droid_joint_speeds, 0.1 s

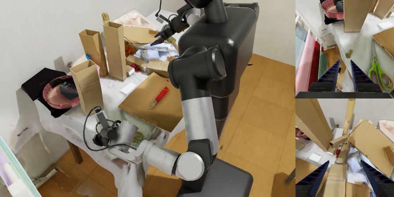R joints 1 -48 -12 -127 -52 60 -85, 433 -306 192, 77 25 -59, 28 -96 -4, 103. L joints 24 38 13 -117 69 44 129, 326 330 67, 69 -33 -64, -43 -90 0, 37. Camera -185 788 928, 37 -61 -70, -86 -52 0

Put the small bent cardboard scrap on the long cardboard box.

[0.00, 0.00, 0.00, 0.00, 0.00, 0.00, 0.00, 0.00, -0.02, 0.00, -0.04, 0.10, 0.13, -0.04, 0.21, 0.65]
